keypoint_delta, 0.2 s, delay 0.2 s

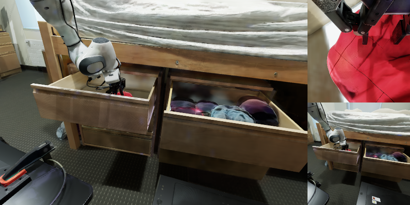R -175 418 805, 12 94 33, -49 35 -80, 45. Camera -126, 3 48 87, 100 -7 0

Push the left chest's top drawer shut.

R506407495480508490499499488
